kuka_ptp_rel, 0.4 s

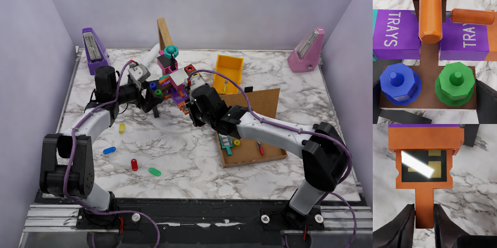R joints 49 97 69 -11 15 9, 331 25 131, 68 41 -62, 53 -85 2, 14. L joints -3 87 50 15 51 16, 394 160 172, 53 -81 -26, -83 -56 1, 71. Camera -175 60 936, 50 -1 -87, 0 -100 1

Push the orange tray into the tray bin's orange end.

R: PTP_REL {A1 0.01, A2 0.13, A3 0.29, A4 0.10, A5 0.01, A6 0.05}
R: GRIP(27.7)
L: PTP_REL {A1 0.10, A2 0.15, A3 0.15, A4 -0.11, A5 0.24, A6 0.08}
L: GRIP(57.7)
